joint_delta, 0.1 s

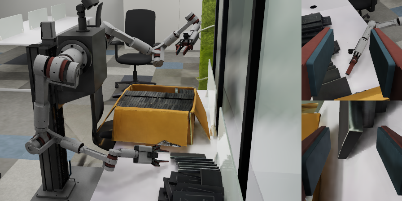R joints 79 -100 -75 -93 65 55 -21, 431 -151 49, 70 61 -36, 0 -51 -86, 41. L joints -146 -66 117 -91 -114 93 53, 485 149 515, -30 -89 -36, -94 34 -7, 32. Camera 519 -1712 919, -10 93 -34, 99 10 0

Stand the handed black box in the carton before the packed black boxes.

R509494495512491492501502 L501503501499501503500504
